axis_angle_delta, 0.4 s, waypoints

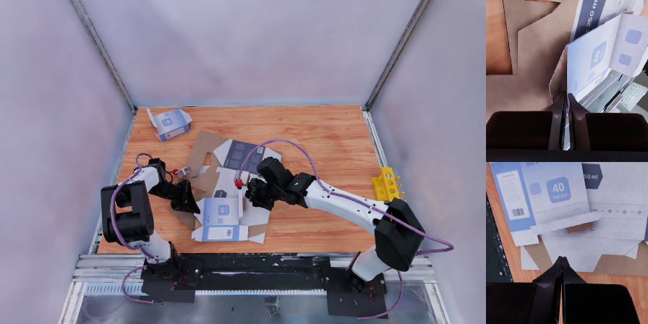R 212 33 115, 10 65 -75, 99 -17 -1, 0. L 206 244 47, 6 -68 -73, 5 -73 68, 2. Camera -146 34 953, 53 5 -85, 6 -100 -2

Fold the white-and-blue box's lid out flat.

right position: -0.1 0.7 0.2; rotation: 0.26 -0.95 -0.17 0.4
left position: -1.2 -0.6 -0.7; rotation: -0.87 0.46 0.18 3.1; gripper: 0.0
